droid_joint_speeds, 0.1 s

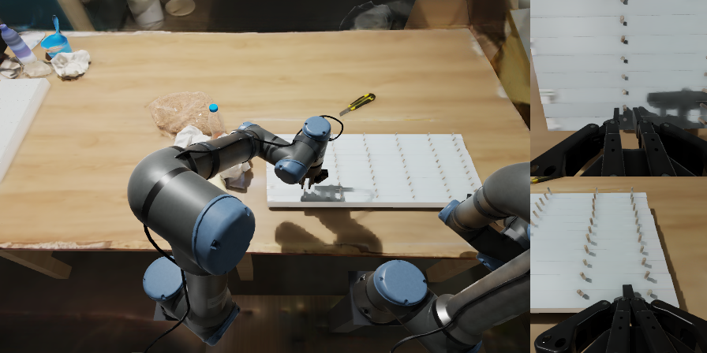R joints -139 -111 -139 14 123 -41, 328 -668 56, 71 1 -71, 1 -100 0, 0. L joints -123 -103 -113 -55 90 -35, 355 -91 84, 0 0 -100, 1 -100 0, 20. Camera -191 29 1043, 52 2 -86, 2 -100 -1

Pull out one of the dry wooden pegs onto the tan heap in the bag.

[0.02, 0.10, 0.01, -0.13, -0.02, 0.02, 1.00, 0.00, -0.05, -0.04, 0.09, 0.00, 0.00, 0.77]
